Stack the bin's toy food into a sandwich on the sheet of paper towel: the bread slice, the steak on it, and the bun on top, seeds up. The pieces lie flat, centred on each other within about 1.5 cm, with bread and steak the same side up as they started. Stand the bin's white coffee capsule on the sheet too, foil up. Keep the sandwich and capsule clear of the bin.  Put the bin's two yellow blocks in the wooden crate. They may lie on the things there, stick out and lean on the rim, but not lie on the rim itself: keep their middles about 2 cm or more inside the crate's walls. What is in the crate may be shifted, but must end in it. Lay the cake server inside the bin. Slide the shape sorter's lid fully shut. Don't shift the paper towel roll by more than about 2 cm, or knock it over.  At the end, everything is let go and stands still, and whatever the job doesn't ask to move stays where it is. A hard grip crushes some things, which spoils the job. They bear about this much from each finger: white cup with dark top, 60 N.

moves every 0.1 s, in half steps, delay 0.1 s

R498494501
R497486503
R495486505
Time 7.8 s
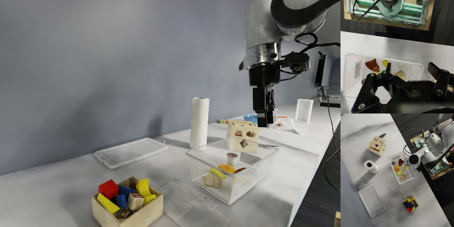C511 R569531361508598484435493425088e657454299

R492484506
R482496514502510501500
R471506523502520501500
R456528534504534501500
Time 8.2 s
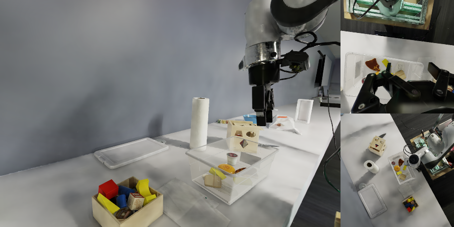C511 R568531362507599485433494426088e657454299

R443546543506546502500
R438560546508554502487
R438572546508558502486
R441576543508560502488
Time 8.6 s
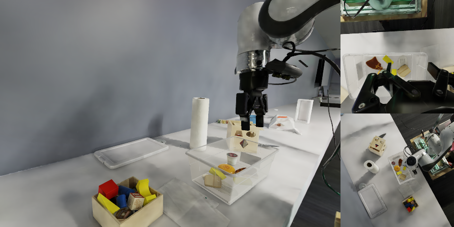C511 R562536367504599487420495441081e651451302

R444578541508560502500
R446576542510560503500
R448576540510560501500
R448578540508560500500
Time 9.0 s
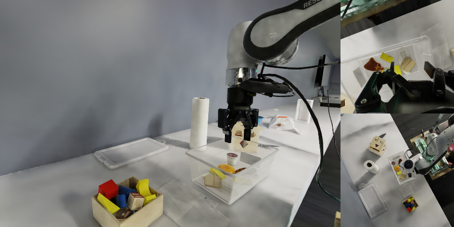C511 R554548373500600491406498466074e643449306

R449578538508560500500
R451578537508560500500
R456574532506554500500
R466560526506544500500
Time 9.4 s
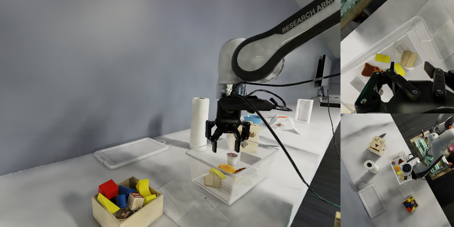C511 R547559378499600496400499494074e634447312

R475552524504534499500
R482542522504528499500
R486536521507522498500
R489530520507518498500
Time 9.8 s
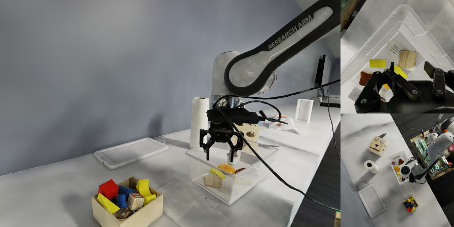C511 R544567380499600497401500511074e628447317

R490526516506514500500
R490522516504512499500
R492520516504512499500
R494518515504512499500
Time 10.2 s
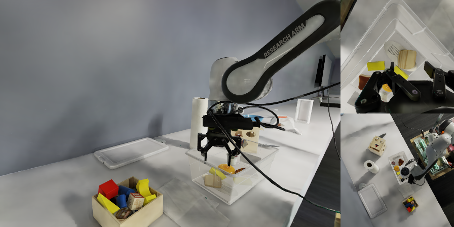C511 R542571380500600498402500518074e626447320

R494516515504508499500
R495514513504504499500
R495510513
R495506511
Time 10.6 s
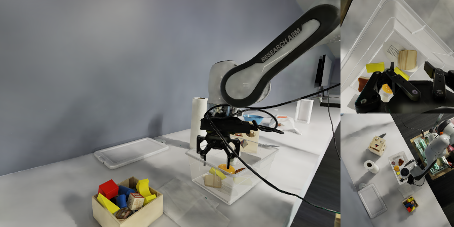C511 R542573381501600498402501521074e624447321

R497502512
R497500512
R497500512
R497500512
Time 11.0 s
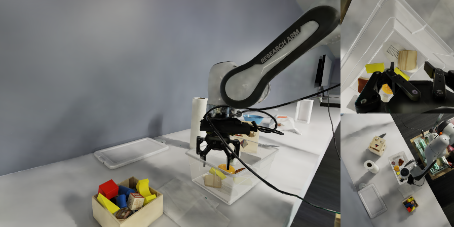C511 R542574381501600498402501521074e624447322

R497500510
R498500508
R497500503
hold
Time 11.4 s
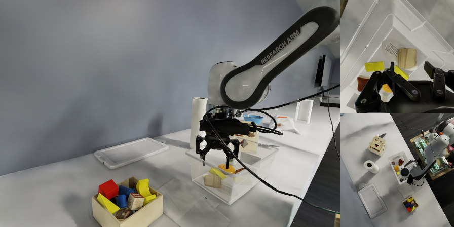C511 R542574382501600500402501522074e623447322

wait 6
R501524502500498500500
R500542506500496500500
R500556508500494500500
R503548505
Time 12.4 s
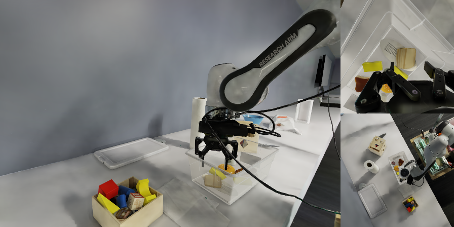C511 R541576383500600500402500521074e622447324

R504544501
R504538499
R504532499
R504530499
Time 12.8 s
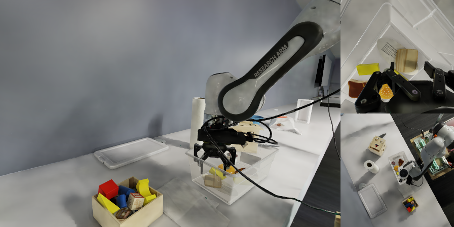C511 R541582384501600500402501519074e619448329

R507524498
R507522498
R507522498
R509522498
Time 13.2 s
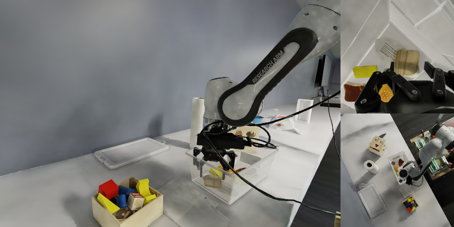C511 R540586384501600499402501519074e617448332

R509520496
R509516496
R509510496
R509506498
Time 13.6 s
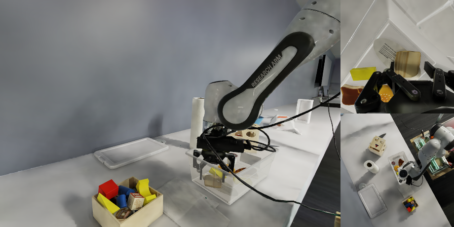C511 R540588384501600499402501519074e616449333

R509504498
R509502498
R507502498
R507500498502500501460
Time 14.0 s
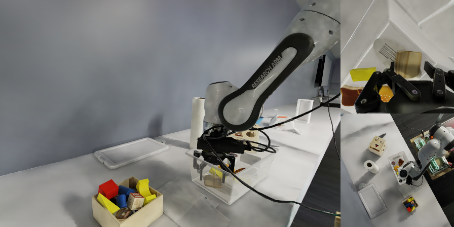C511 R541589384500600499402501519074e616449333

R504498499502500501460
R504496499500500500460
R502494501500500500460
R504498499500500500460
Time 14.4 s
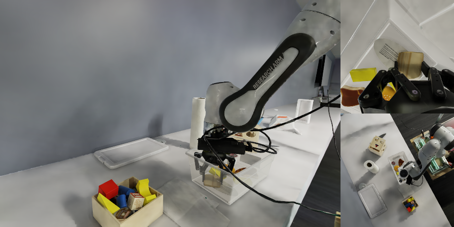C511 R541589384500600500402500519058e616449333

R502498499500500500460
R502498499500500500460
hold
hold
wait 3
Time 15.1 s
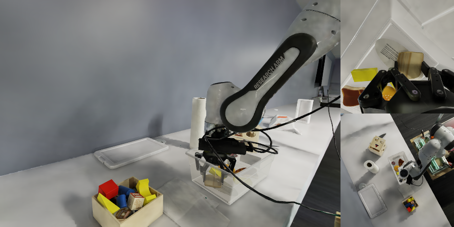C511 R542589384500600500402500519058e617449332

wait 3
R500470500
R502440501
R506394500
R509356498498496499490
R505346489498492499490
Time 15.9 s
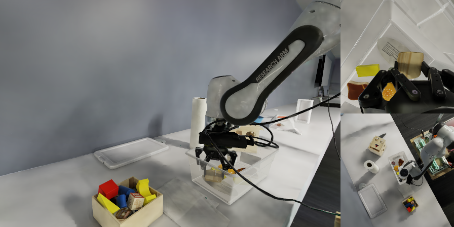C511 R542581384500600501402500520058e620448327

R501350480498490499490
R495378465496490499490
R487402455496490501490
R480424443494490500490
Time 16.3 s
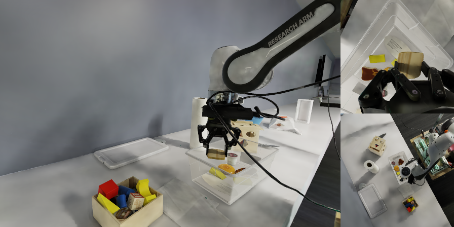C511 R542561383500600503401500517058e629447315

R474438433494490500490
R465454421494490498490
R459464413494492498490
R460474415494494498490
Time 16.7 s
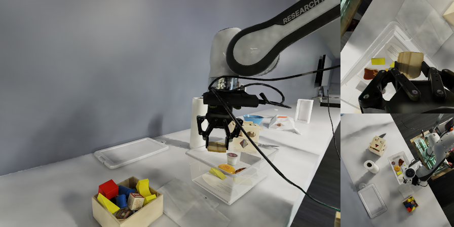C511 R539552374500600502401499512058e633448309

R459486413494494498490
R457496412494494498490
R463498426494496498490
R463512428494496498490
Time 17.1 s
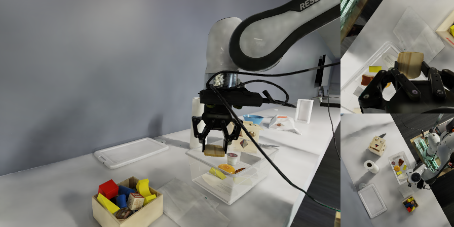C511 R533551362499600502400499509058e634448307

R460522430494496498490
R459544429494496498490
R456564431494496498490
R464558449496496501490
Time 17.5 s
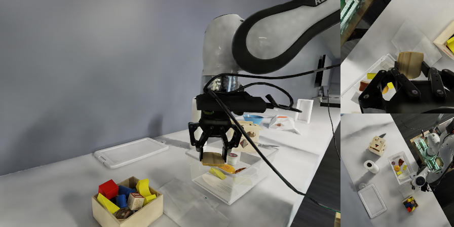C511 R530554352501600502400501506058e634448306

R467572460496496501490
R471580470495496503490
R471592470496496501490
R476600473496496501490
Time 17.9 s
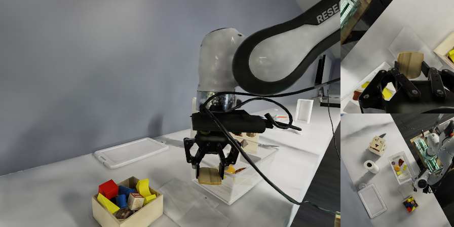C511 R527563347500600502400500503058e629448310

R478596480
R479586486
R482572491
R481560493
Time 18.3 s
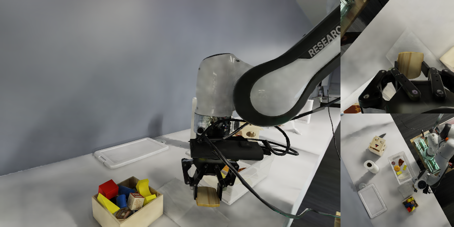C511 R526576344500600501400500502058e623447315

R483550495
R484542498
R486536498
R486532498
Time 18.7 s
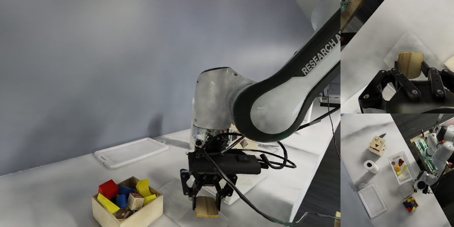C511 R526582343500600500400500502058e619448320

R486526498
R486526498
R486526498
R488526499
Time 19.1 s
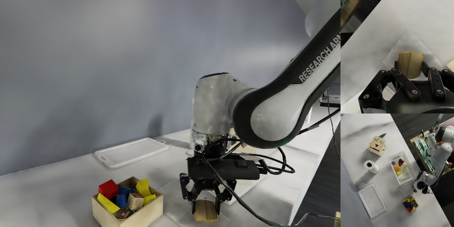C511 R525585343500600500400500502058e617448322

R488522499
R488516499
R488512499
R488510499
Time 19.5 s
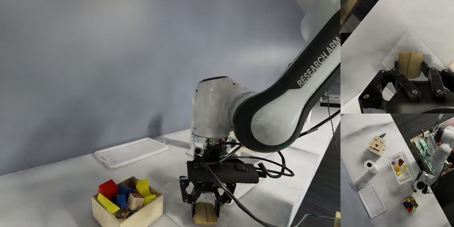C511 R525586343501600500400501502058e616448323

R488510499
R488510499
R490506499
R492502500
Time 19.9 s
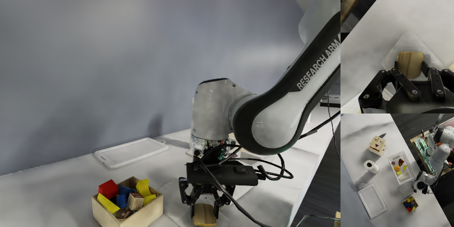C511 R525587343500600501400500502058e615448324

R494498500
R496498501
hold
hold
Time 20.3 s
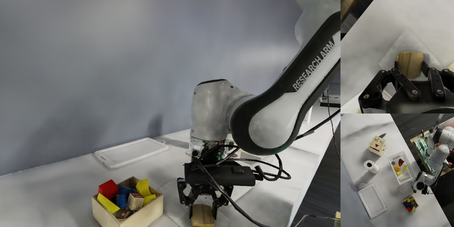C511 R524588343500600500400500502058e614449325

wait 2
R502506499
R502512499
R502512499
R500510500
R500506500500500500522
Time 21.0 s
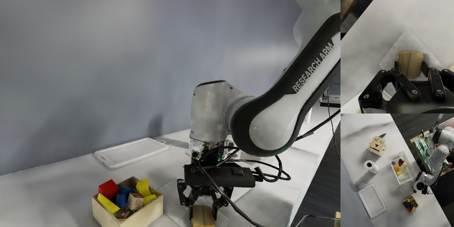C511 R524589343501600500400501502058e613449326

R499504502499500502522
R498502501499500502522
R498502499499500502516
R500502500500500500507
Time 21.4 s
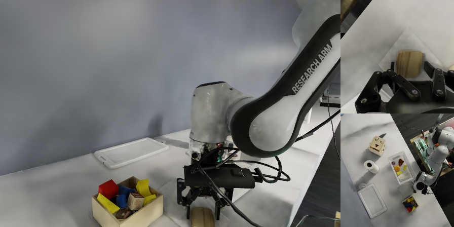C511 R524589343500600500400500502076e613449326

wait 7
R500470500
R500442500
R502394501
R507352498
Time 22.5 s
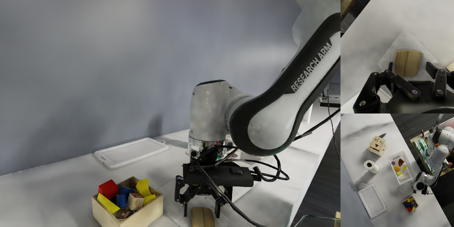C511 R523587343500600500400500502080e614449325

R513326497
R516316494
R524352494498492499500
R530390495496488501500
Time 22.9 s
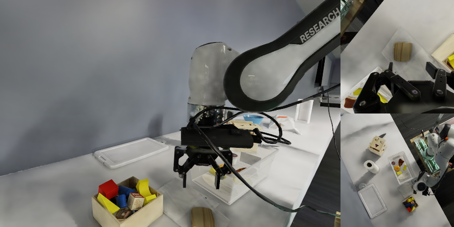C511 R522566346500600502400500503080e624447315

R539430502494480498500
R545452510492474498500
R556468523492464498500
R569476535492456498500
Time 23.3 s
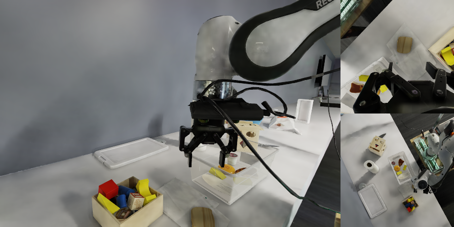C511 R525555349500600503400500495080e631448309

R562484524494462498500
R568494526494460498500
R571500529496454499500
R565500521496460499500
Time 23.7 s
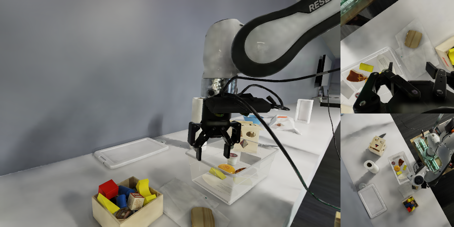C511 R532554357500600502403500477080e634448308

R569504530496458499500
R571506537498454501500
R560504530498460501500
R563506535498456501500
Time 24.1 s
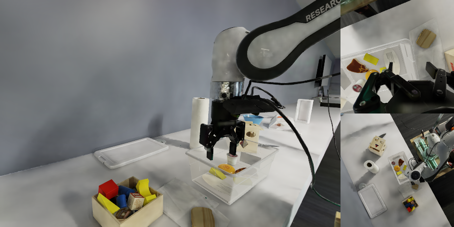C511 R541556364501600501409501459080e637448308

R564508540499452502500
R554506531499458504500
R557508536499456504500
R560510540499452504500
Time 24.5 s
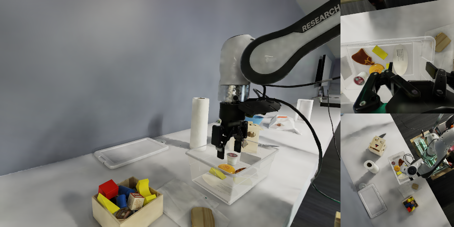C511 R550558372502600500418502442080e640448309

R549508534501460504500
R554510539499458504500
R557510542499454504500
R549508535499460504500
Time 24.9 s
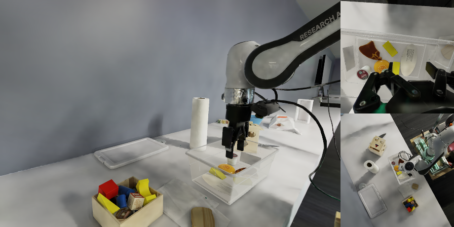C511 R557560379502600500431502428080e641448310

R553508541498456506500
R558510546500452506500
R550508538501460504500
R555512543501458504500
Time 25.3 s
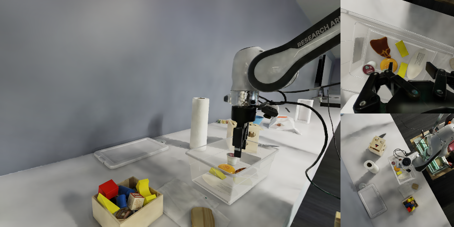C511 R565562387502600500447501415080e643448311

R556512546499454504500
R548512539499460504500
R544518536499462504500
R537522532499464504500
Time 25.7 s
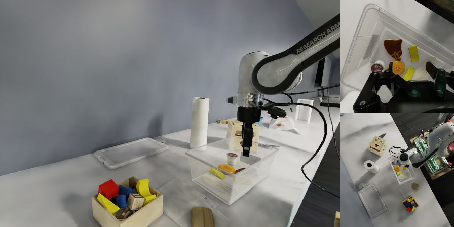C511 R573564394502600500464501407080e644448313

R532526529499466504500
R522520520499476504500
R515522514499484502500
R512522511499490502500
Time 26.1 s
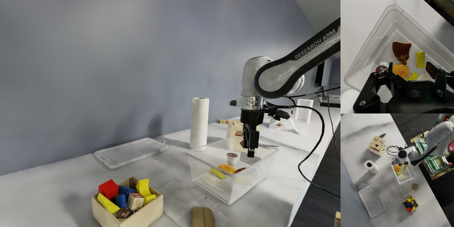C511 R577567398501600500476501403080e644448315

R510522509499492502500
R510522509499492504500
R509520506499494504500
R507520504499494504500
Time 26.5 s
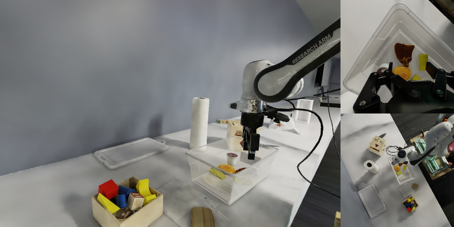C511 R579570399501600500478501402080e642447317

R505520503
R506520502
R504514501
R504508501
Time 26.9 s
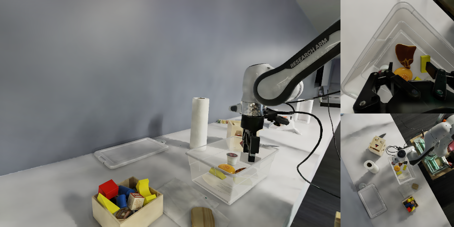C511 R579573400501600500478500402080e641447318

R504504501
hold
hold
hold
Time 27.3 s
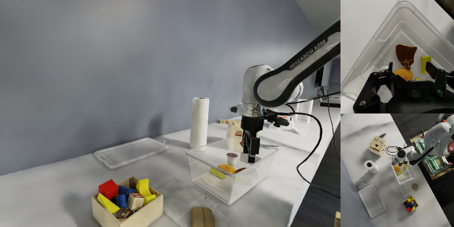C511 R579573400501600500479500402080e641447319

hold
hold
R497498495
R497498497
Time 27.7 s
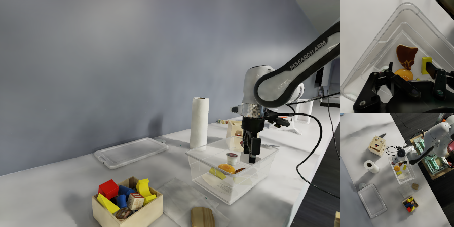C511 R580574400500600500480500402080e641447319

R497496497
R497522497
R496540499
R496556499
R498548501
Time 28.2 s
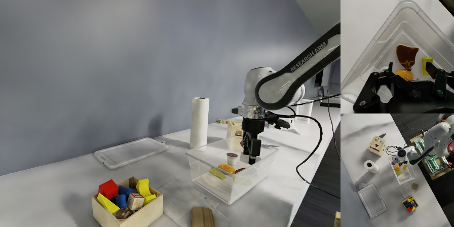C511 R580576400499600501480501402080e640447320

R497546503
R495540505
R495538505
R495536503
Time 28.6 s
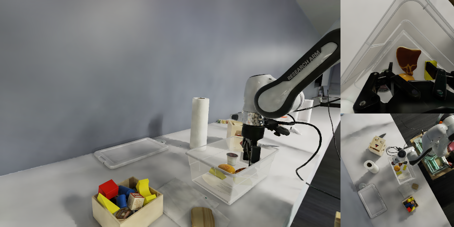C511 R580582400499600501480501402080e637447323

R495530503
R493528502
R494526500
R494526500
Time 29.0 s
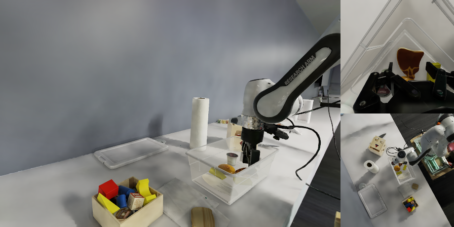C511 R580585401500600501481501402080e635447326

R494524500
R494520500
R494518500
R494514500
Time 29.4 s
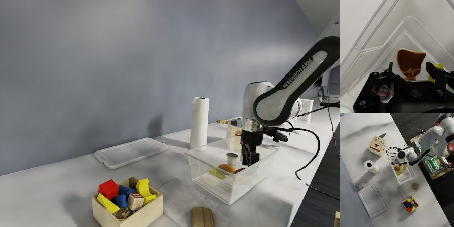C511 R580587401500600501481501402080e633447327

R494510498
R494508498
R492508498
R494508500
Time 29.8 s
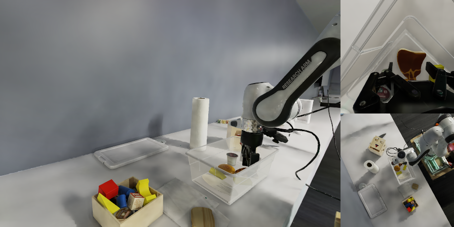C511 R580588401500600501481501402080e633447328

R496506501
R497504503500500500460
R497500503501500498460
R497498503501500498460
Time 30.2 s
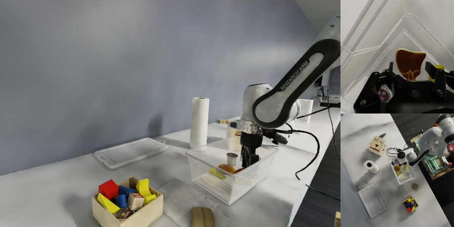C511 R580589400500600500480500402073e632447329

R497496503500500500460
R499498502500500500460
R500498500501500498460
R502498499501500498460
